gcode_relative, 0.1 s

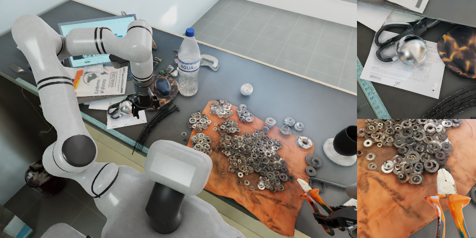R 252 -349 59, 29 31 -91, 76 -65 1, 45. L 294 262 96, 11 16 -98, 83 -55 0, 62. Camera -98 -88 711, 54 30 -79, 48 -88 -1

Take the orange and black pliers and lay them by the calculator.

T1 G91 G1 X-1.6 Y-4.2 Z-3.3 A0.3 B0.2 C-0.4 S0.0
T2 G91 G1 X-1.2 Y5.6 Z-1.8 A0.2 B-0.1 C0.0 S62.0
